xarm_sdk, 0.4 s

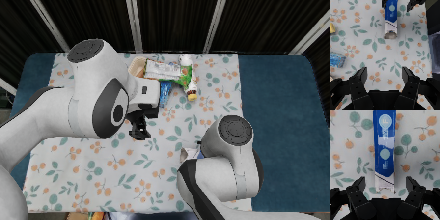R 386 -166 129, 0 0 -100, -99 10 0, 74. L 454 32 250, -13 -27 -95, -99 7 11, 62. Camera 269 -24 876, 35 1 -94, 2 -100 0
right.set_servo_cartesian([385.8, -165.5, 129.1, -179.9, -0.1, -95.8])
right.set_gripper_position(737)
left.set_servo_cartesian([454.2, 31.5, 250.4, 173.2, -16.1, -91.9])
left.set_gripper_position(622)

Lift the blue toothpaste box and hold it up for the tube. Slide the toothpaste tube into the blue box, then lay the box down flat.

finish()
